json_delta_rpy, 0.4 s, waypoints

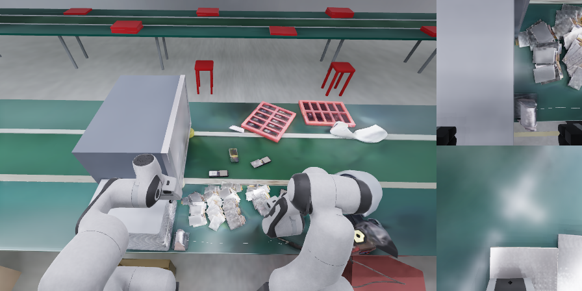R 355 -303 13, 4 0 -100, 87 49 3, 0. L 322 273 302, -3 -1 -100, -1 -100 1, 78. Camera -96 17 1131, 67 0 -74, 1 -100 1

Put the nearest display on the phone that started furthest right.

{"right": {"position": {"x": -38.0, "y": -11.7, "z": -1.9}, "rotation": {"roll": -0.1, "pitch": 2.1, "yaw": 1.0}}}
